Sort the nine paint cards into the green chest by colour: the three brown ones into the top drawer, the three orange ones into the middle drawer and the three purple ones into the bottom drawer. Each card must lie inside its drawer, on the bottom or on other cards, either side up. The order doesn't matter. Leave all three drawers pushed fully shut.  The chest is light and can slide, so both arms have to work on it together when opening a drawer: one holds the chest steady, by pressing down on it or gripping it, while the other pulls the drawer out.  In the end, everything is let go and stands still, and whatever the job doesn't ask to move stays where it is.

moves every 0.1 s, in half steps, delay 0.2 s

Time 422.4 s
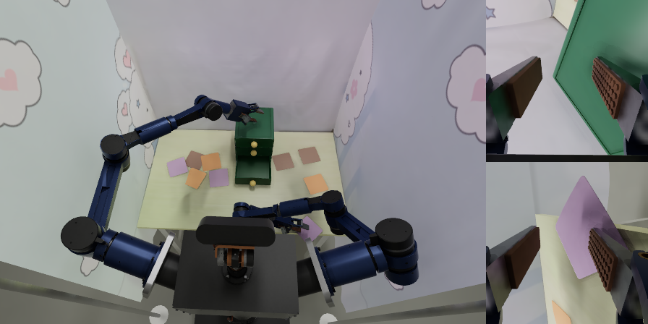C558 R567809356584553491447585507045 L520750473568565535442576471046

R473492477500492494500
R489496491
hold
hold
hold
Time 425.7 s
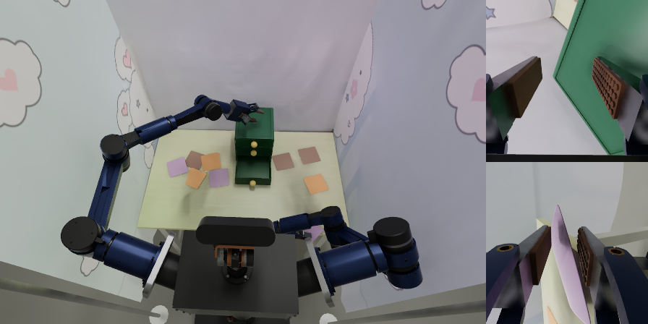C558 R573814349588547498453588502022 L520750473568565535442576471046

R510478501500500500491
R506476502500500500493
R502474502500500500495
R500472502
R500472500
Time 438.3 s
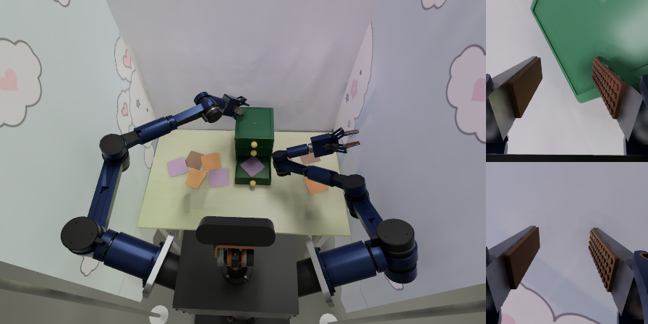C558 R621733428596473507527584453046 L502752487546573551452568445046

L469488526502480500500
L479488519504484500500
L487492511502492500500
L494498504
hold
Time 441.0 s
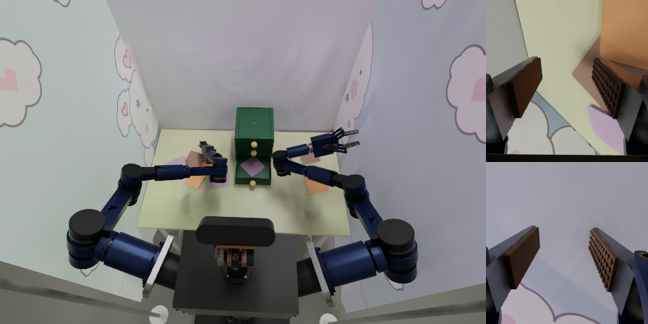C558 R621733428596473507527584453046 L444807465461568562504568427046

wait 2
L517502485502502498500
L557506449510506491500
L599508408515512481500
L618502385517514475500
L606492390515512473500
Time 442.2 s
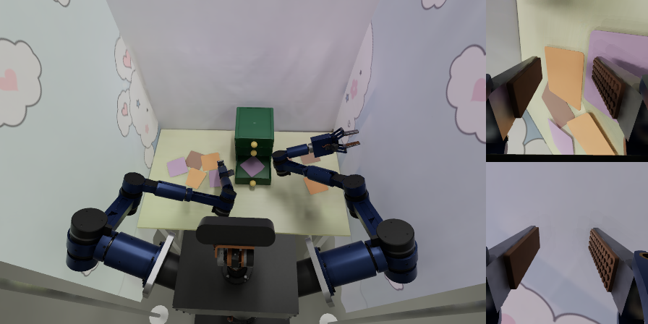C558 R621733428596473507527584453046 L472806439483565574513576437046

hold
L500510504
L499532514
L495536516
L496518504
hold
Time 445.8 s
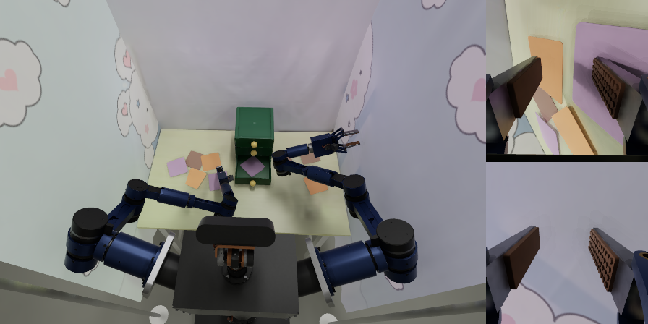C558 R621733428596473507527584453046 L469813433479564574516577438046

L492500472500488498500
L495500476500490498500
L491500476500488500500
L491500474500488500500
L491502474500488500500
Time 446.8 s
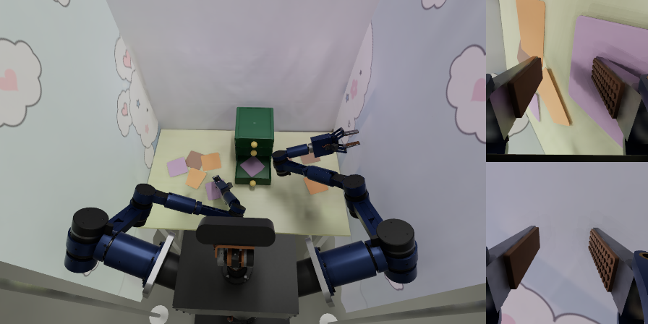C558 R621733428596473507527584453046 L465813420464564568529577443045

L487500475500488500500
L491502482498492500500
L491502484500492500500
L487500479500490500500
L487500477500490498500
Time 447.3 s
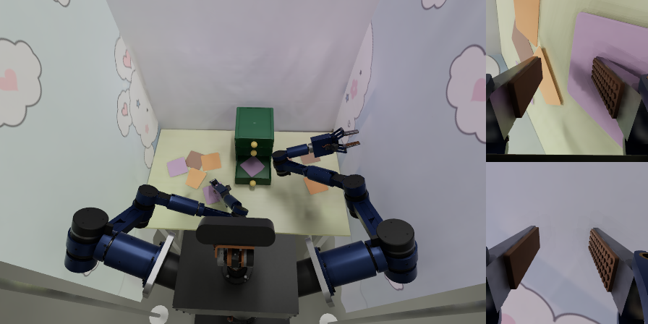C558 R621733428596473507527584453046 L462813415457564564535577446045

L485500477500488500500
L489500483500490500500
L489500483500492500500
L485500479500490500500
L485502479500488500500
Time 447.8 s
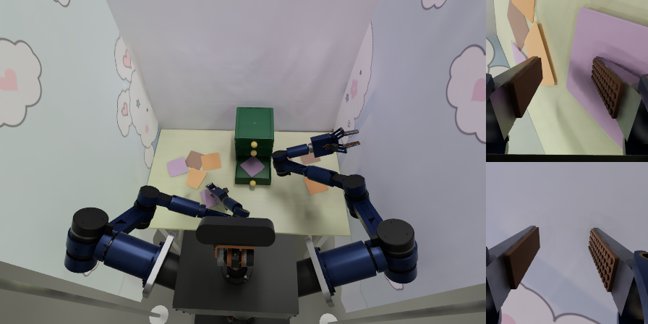C558 R621733428596473507527584453046 L458813409451564560540577450045

L485500479500488500500
L489500481500490500500
L487500483500492500500
L483500481500490498500
L483502477498488498500
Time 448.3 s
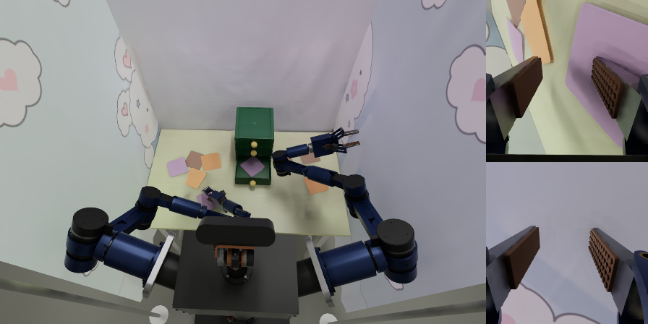C558 R621733428596473507527584453046 L453813404445563554545577455045

L483500479498488500500
L487500483500490500500
L485500483500492500500
L483500481500490500500
L483500479500488500500
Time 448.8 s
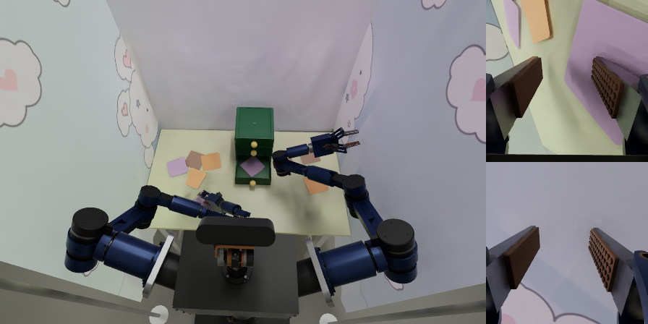C558 R621733428596473507527584453046 L449813398440564548550577460045

L481500479500488500500
L483500483500490500500
L485500483500490500500
L483502481500490500500
L481500481500490500500
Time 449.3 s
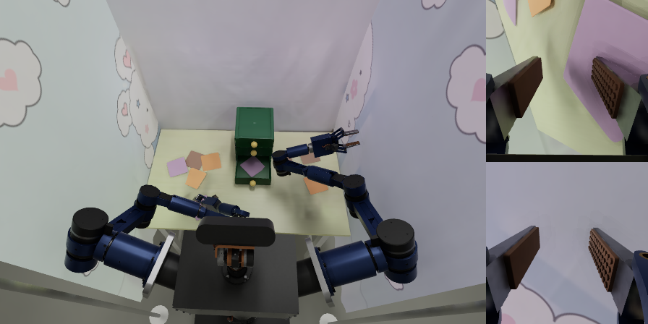C558 R621733428596473507527584453046 L444813393435564541554577465045

L481500479500488500500
L483500483500490500500
L483500485500490500500
L481502483500488500500
L481500481500488500500
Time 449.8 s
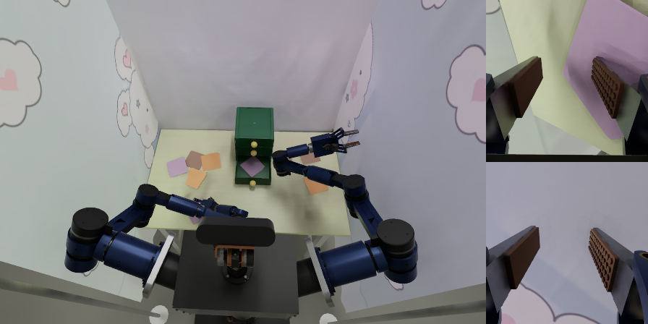C558 R621733428596473507527584453046 L439813388431564535557577471045

L481500479500488500500
L485500485500492500500
L483500485500492500500
L481500481500488500500
L481500483498488500500
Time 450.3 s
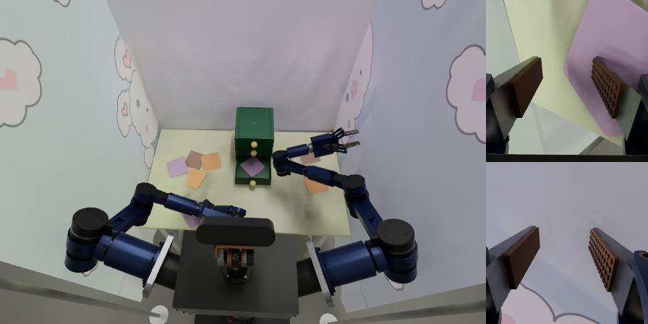C558 R621733428596473507527584453046 L434813383428564528560577478045

L483500485498490500500
L485500487500490500500
L485500489500492500500
L485502489500492500500
L487500489500492500500
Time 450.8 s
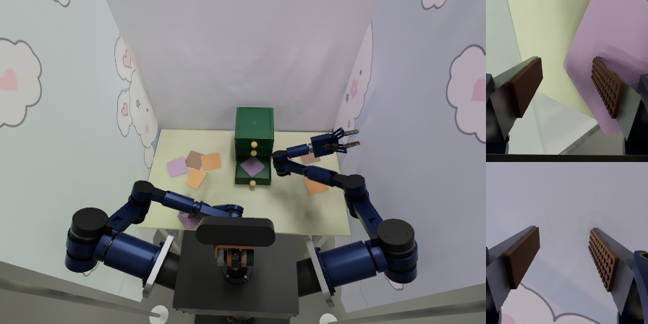C558 R621733428596473507527584453046 L429813378425564520562577483045

L489500491500494500500
L491502490500494500500
L491500490500494500500
L492500492500496500500
L494502494500496500500
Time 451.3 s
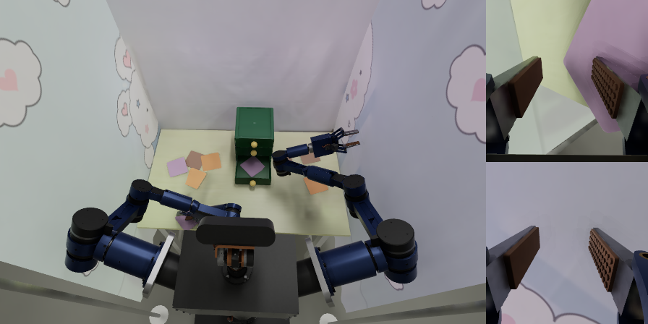C558 R621733428596473507527584453046 L426813376424564515562577487045

L494500494500496500500
L496500496
L496500498500496500500
L496500496
L496500496
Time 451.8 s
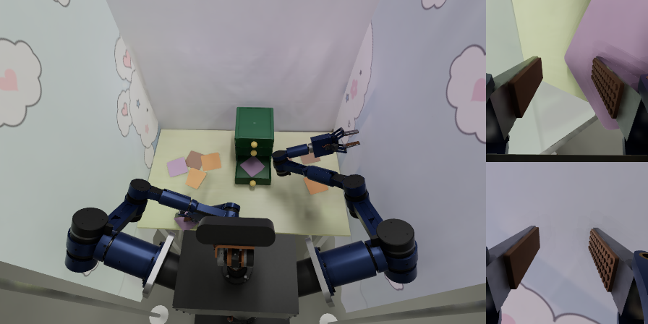C558 R621733428596473507527584453046 L425813374424564512563577489045

L496500496500498500500
L496500496
L496502498500498500500
L496502498502496500500
L496500496
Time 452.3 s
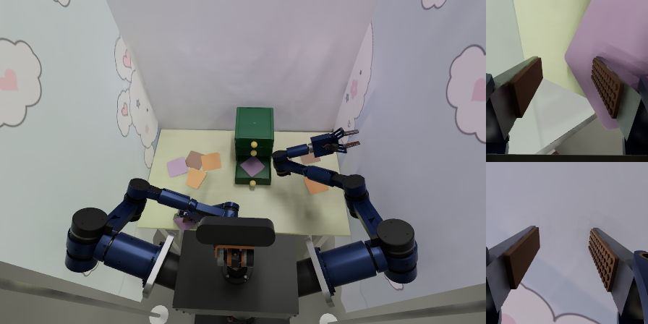C558 R621733428596473507527584453046 L424813373424564511563577490045

L496500496
L498500496500498498500
L498500498
L496500498500498500500
L496500496
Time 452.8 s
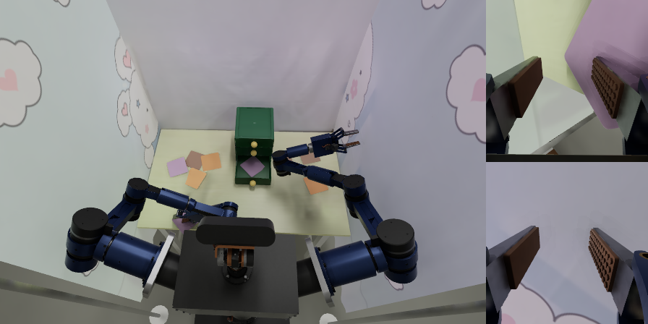C558 R621733428596473507527584453046 L423813372424564509564577492045

L496500496500498500500
hold
hold
hold
hold
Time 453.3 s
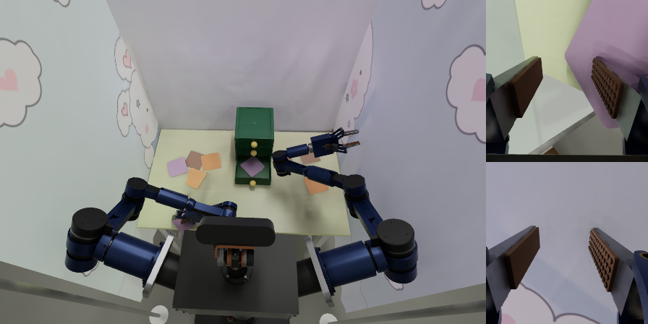C558 R621733428596473507527584453046 L422813372424564508564577493045

L494500492500496500500
L485500483500492500500
L483500483500492500500
L485502485500494500500
L487502485500494500500
L487500485
L500500500500500500500
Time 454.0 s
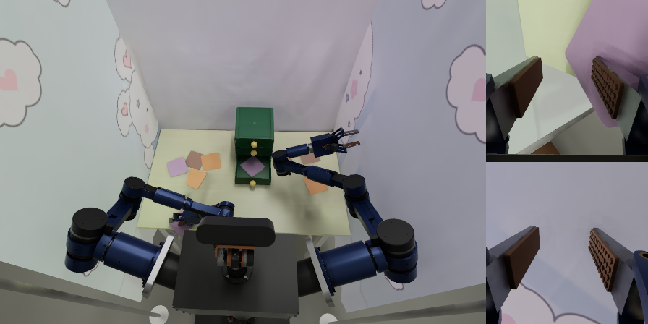C558 R621733428596473507527584453046 L419812368423564504564577496045

L500500500500500500500
L498502492
hold
hold
hold
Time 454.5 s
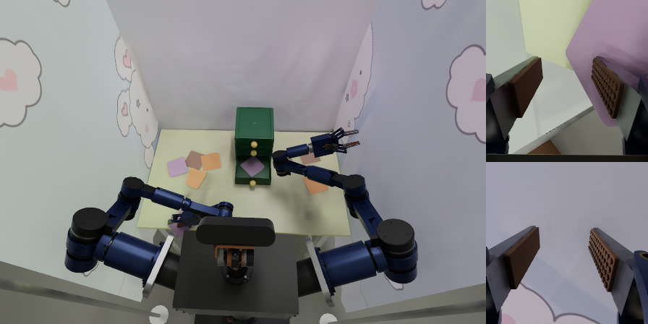C558 R621733428596473507527584453046 L418813367423564503564577497045

L500496500
L500492500
L500484500500500500507
L500476500500500500507
L500474502500500500506
L500476502500500500495
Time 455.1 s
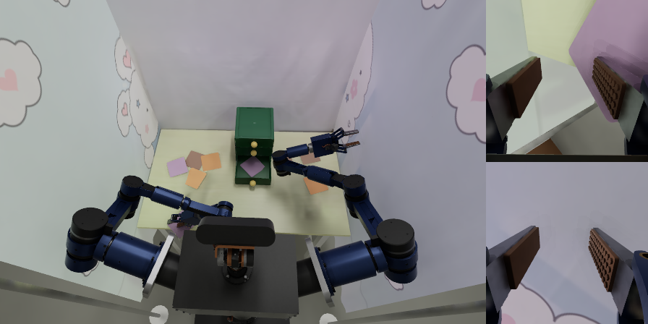C558 R621733428596473507527584453046 L418810366423564503564577497048

L500480502502500500494
L500488502502500500495
hold
hold
hold
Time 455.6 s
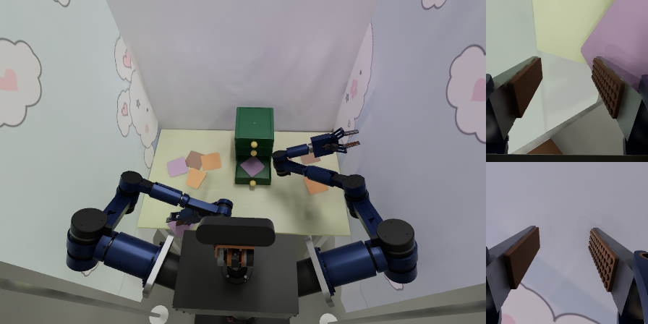C558 R621733428596473507527584453046 L418806366423564503564577497046

L504502502
L514508503500500504500
L524512503500502506500
L534516498500502508500
L542516496501502512500
L547512487501504514500
L547508479501504514500
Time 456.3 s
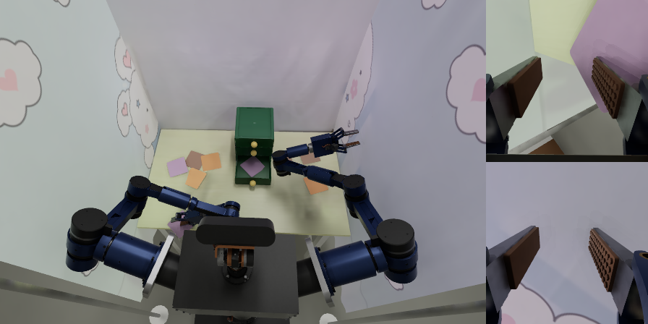C558 R621733428596473507527584453046 L423808367420560504560580497046

L545504473501502514500
L542498470501502514500
L536492466499502514500
L528490468499502512500
L521490475498502508500
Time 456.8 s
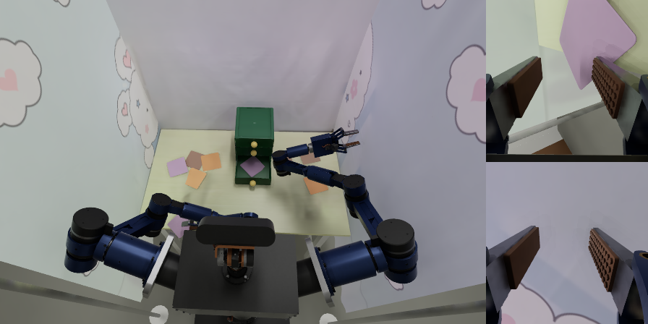C558 R621733428596473507527584453046 L435809361412548507548588497046

L511494483498500506500
L506498494
hold
hold
hold
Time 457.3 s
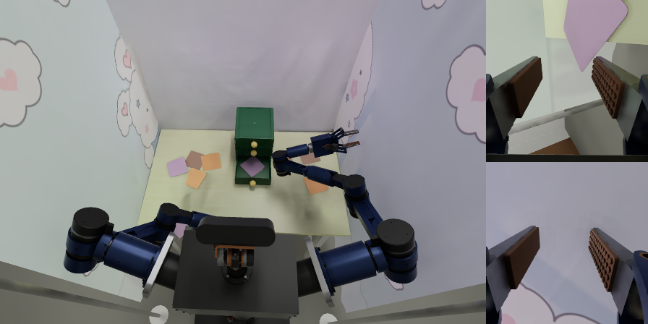C558 R621733428596473507527584453046 L438807357410542507542591496046

hold
L498512500
L498524500
L498526498
L500526498
L500526498
L498526498
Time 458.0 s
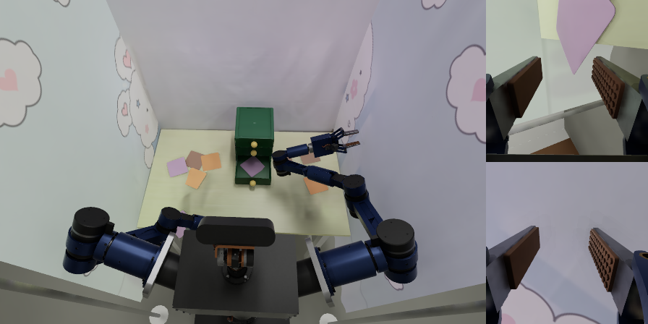C558 R621733428596473507527584453046 L438812357409542507542591496046

L498526498
L490522499
L482516499
L476508501
L472502502
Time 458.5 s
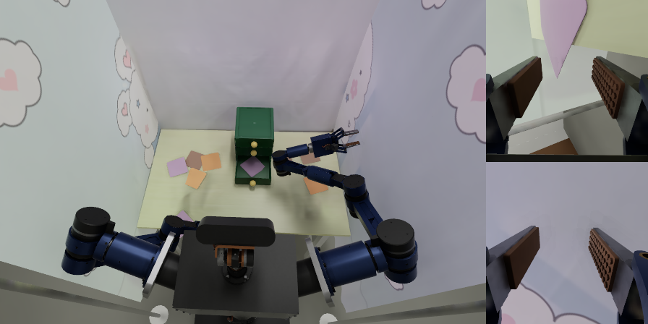C558 R621733428596473507527584453046 L436818357409542507542591496046

L470502504
L472500504
L472500504
L478502503
L482502501
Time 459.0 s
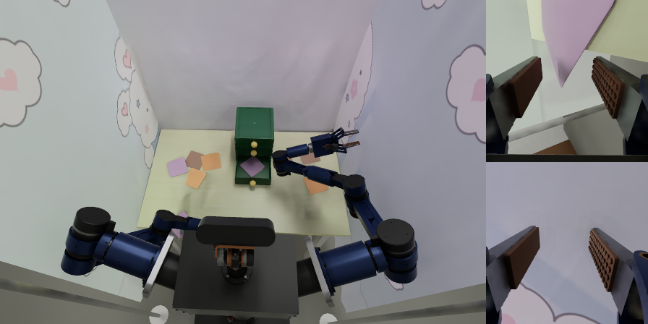C558 R621733428596473507527584453046 L429819358409542507542591496046

L482500501
L490496503502500500495
L498494502502500500495
L500490500500500500489
L498486500500500500489
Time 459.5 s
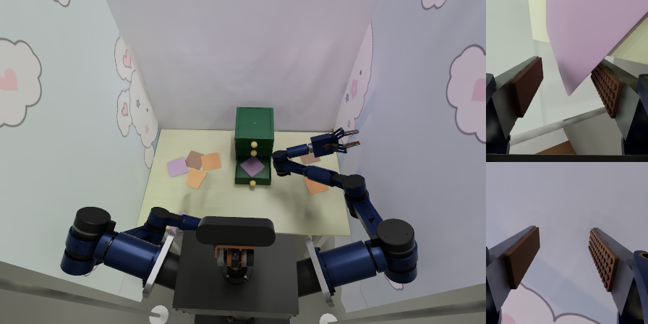C558 R621733428596473507527584453046 L425819358409542507542591496043

L496484500500500500489
L496482500500500500489
L496482502500500500489
L496482502500500500489
L494482502500500498490
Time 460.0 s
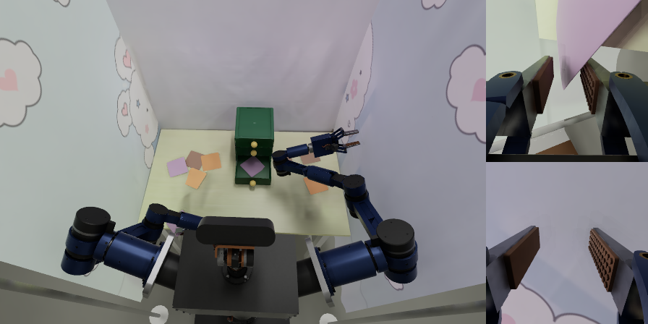C558 R621733428596473507527584453046 L425814358409542507541591496023

L492482502500500498491
L494478502500500500493
L498474502500500500495
L500474502
L500474502
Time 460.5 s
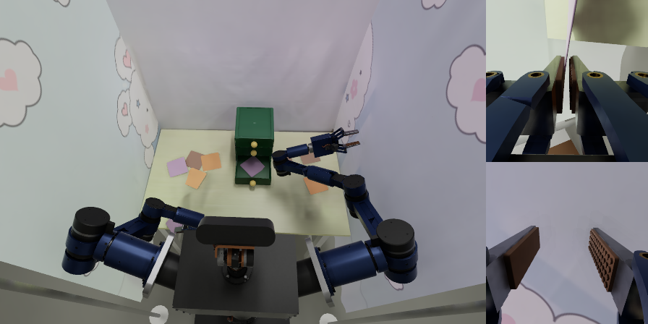C558 R621733428596473507527584453046 L423809358410542507542591496003

L500472502
L500484502
hold
hold
hold
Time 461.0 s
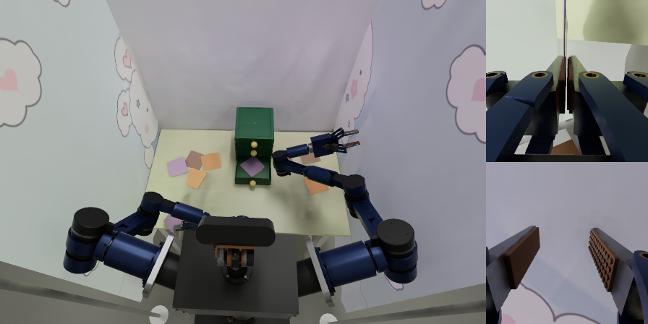C558 R621733428596473507527584453046 L423803358410542507542591496001

L502500506500502500500
L513496523500508498500
L527490547498516494500
L540482568498522492500
L551474585498528492500
L561464595498534494500
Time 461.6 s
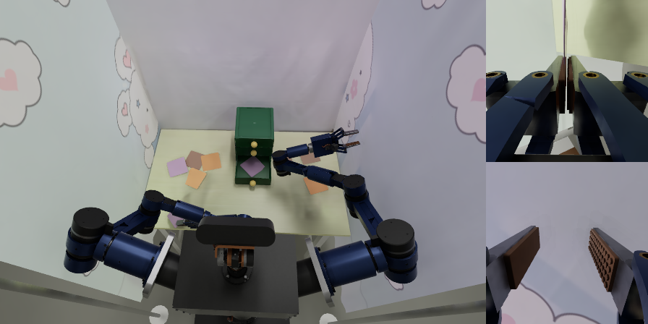C558 R621733428596473507527584453046 L427801366412545514544589490001

L570452600498536496500
L574442602500538498500
L576432600502540500500
L577426592502540504500
L573424582502536506500
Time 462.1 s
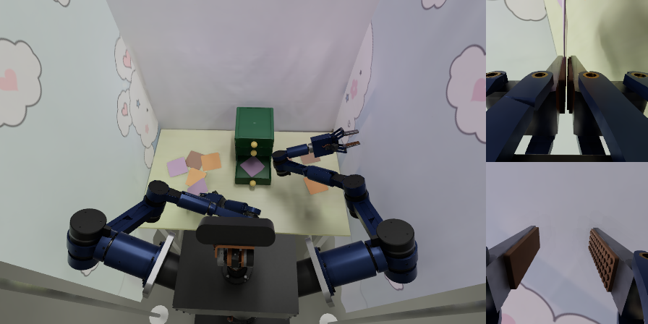C558 R621733428596473507527584453046 L445789392423549541540587472001

L564428569504532508500
L553434553504526508500
L540450536502518506500
L523470521502510504500
L508490508
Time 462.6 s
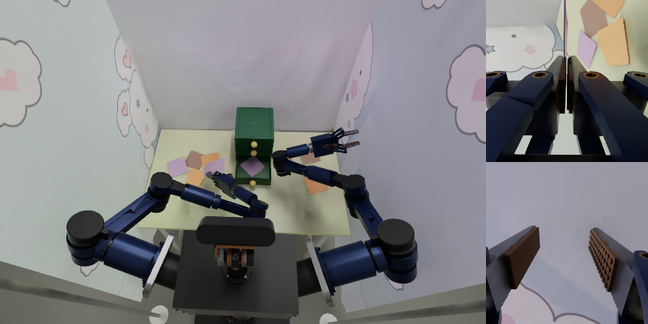C558 R621733428596473507527584453046 L462771410436544564525590463001

hold
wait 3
L506504504498504500500
L523514513492510500500
L541526526486520501500
L560532537482528503500
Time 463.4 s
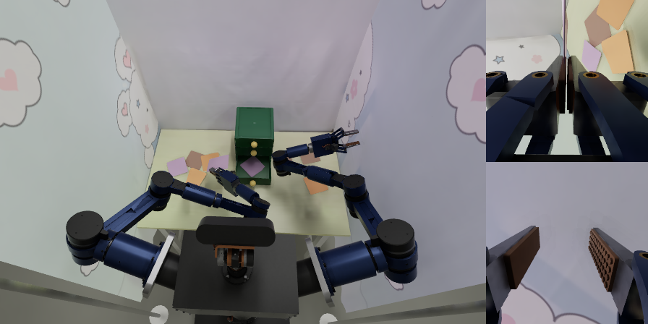C558 R621733428596473507527584453046 L466769413440544567521590461001

L572536542478536505500
L585536545478542505500
L591530545482544505500
L590524541484544507500
L586518535488542509500
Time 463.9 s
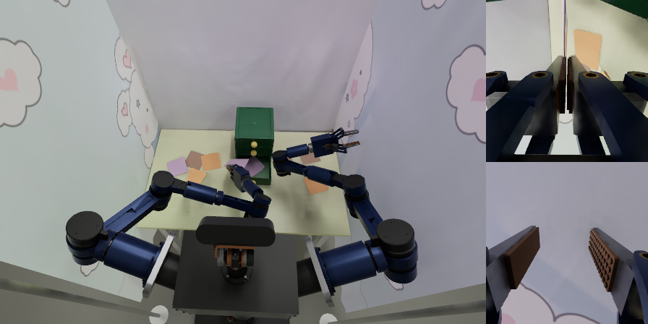C558 R621733428596473507527584453046 L486779424462555574500580440001

L574510530492536508500
L555506521494528506500
L533502510498516502500
L510500503
hold
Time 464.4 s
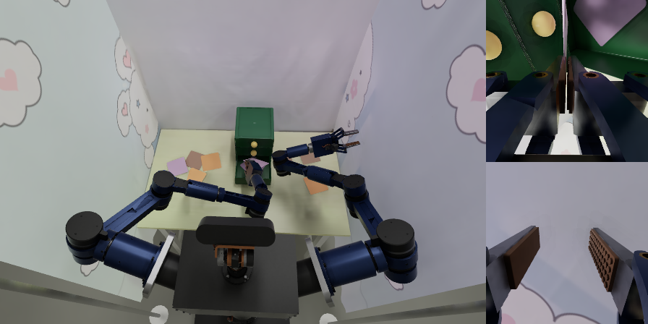C558 R621733428596473507527584453046 L506783431484561578474574437001

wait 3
L498510508
L497520514
L495522514498500500500
L495522514
L497522516498498500500
